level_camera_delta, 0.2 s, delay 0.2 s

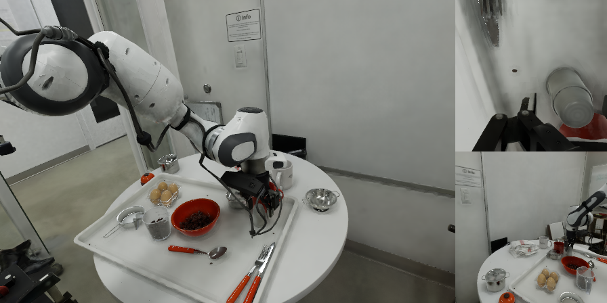R 33 536 640, 0 100 0, -75 0 66, 68. Camera 585, -6 43 90, 99 13 0

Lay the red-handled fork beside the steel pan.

R491442478500500500501
